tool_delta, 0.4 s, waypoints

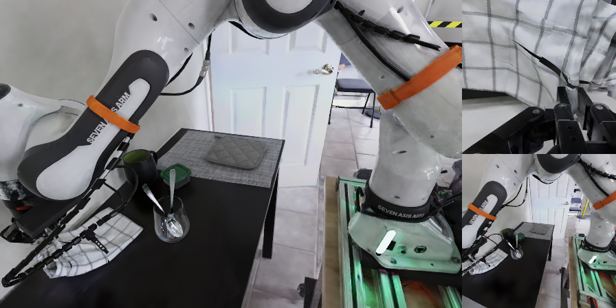R -413 443 391, -19 97 12, -43 3 -90, 9. Camera 552, -2 53 85, 100 3 0

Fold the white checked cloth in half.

R506456440499504497491
